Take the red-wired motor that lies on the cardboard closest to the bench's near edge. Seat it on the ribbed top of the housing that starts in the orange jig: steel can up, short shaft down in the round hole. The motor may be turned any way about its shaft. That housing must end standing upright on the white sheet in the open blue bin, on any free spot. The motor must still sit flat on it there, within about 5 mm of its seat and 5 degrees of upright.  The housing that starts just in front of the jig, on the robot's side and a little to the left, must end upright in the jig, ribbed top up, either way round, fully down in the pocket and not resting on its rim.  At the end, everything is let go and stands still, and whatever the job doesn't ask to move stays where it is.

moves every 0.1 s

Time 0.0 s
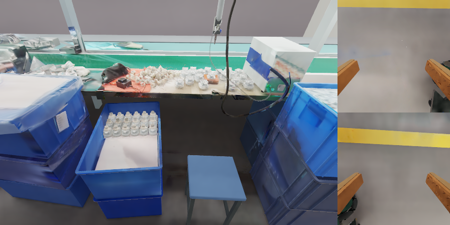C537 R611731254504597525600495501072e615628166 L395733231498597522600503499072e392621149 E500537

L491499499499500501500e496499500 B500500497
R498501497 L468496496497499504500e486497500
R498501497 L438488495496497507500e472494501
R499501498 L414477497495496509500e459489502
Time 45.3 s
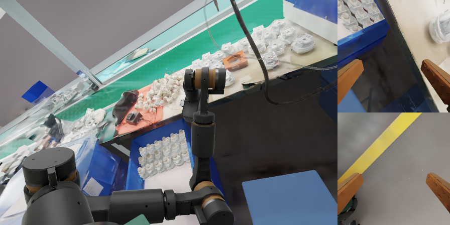C538 R587730171521597514571495429072e526628107 L463619372476584548548467581062e460616291 E553558

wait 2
L507497507501504501500e500499504
L526490525504514505500e499497517
L546483544506526511500e498494531
L558481554506533516500e498490542
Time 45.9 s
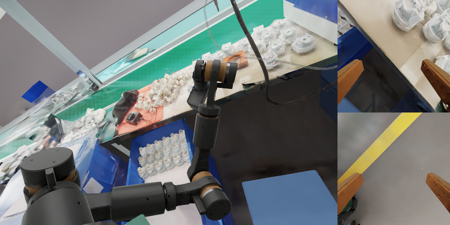C538 R587730171521597514571495429072e526628107 L474616382481580557568469567062e460615298 E553558

L561485556505535519500e496486547
L552492553504532521500e494484547
L541500546502527520500e493483542
L525504536500519516500e494485533
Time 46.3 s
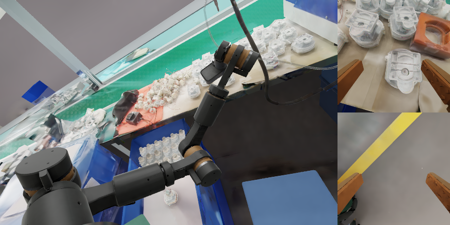C538 R587730171521597514571495429072e526628107 L498613404490572569597491523062e458608317 E553559

L511502523500510510500e496490521
L503500509500503503500e498496508
hold
hold
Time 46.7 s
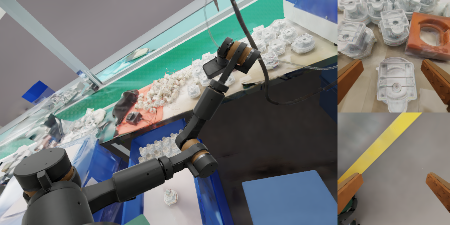C538 R587730171521597514571495429072e526628107 L501614410490572569599500514062e457606322 E553558

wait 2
L501503500
L502507500
L502509500
L501509500
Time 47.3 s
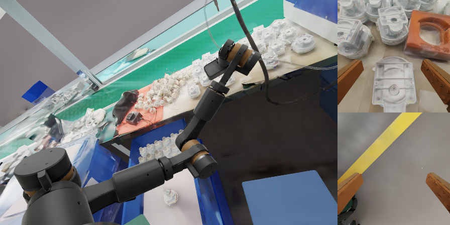C538 R587730171521597514571495429072e526628107 L502616410491571569599499514062e456606322 E553558

L501509500501499500500
L502509500
L501508499
L500506499
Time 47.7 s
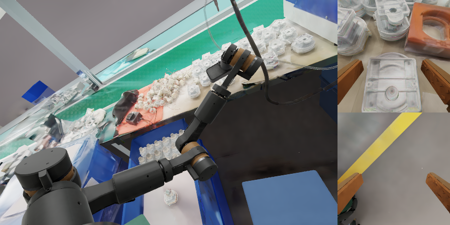C538 R587730171521597514571495429072e526628107 L503619410490571570599499515062e456607321 E553558

L500503500500500500478
L500501500500500500478
L500500500500500500486
hold
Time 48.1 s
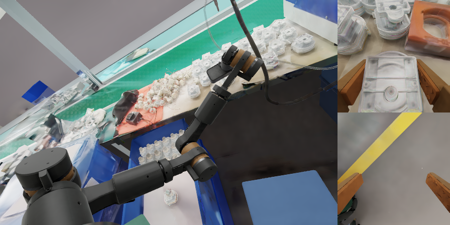C538 R587730171521597514571495429072e526628107 L503620410490571570599499515045e455608321 E553558

hold
hold
L500495500500500500506
L500490500
L501488500500502500500
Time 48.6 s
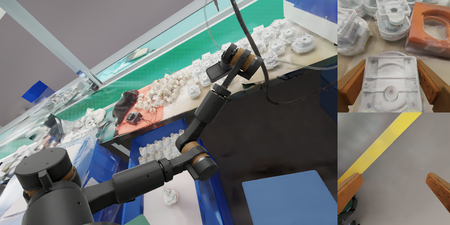C538 R587730171521597514571495429072e526628107 L502619410490571570599500515045e456607321 E553559

L501487500500505500500
L500488501500506500500
L500488501500505500500
L500488500500505500500
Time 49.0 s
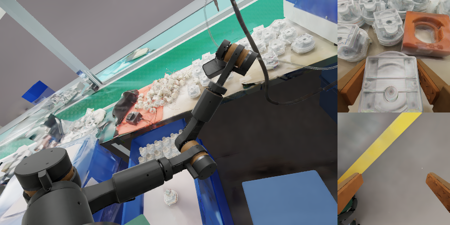C538 R587730171521597514571495429072e526628107 L503613410496571570600500506045e455607322 E553558

L500488500500506500500
L500488501500505499500
L501489500500505499500
L500488500500506500500
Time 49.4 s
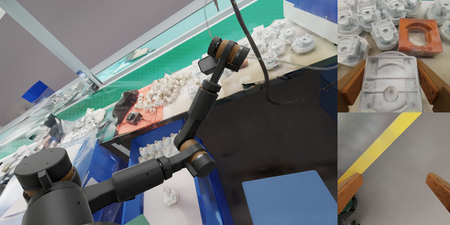C538 R587730171521597514571495429072e526628107 L503608410502571570600500497045e455607324 E553558

L500488501500505500500
L500493501
L500498500
hold
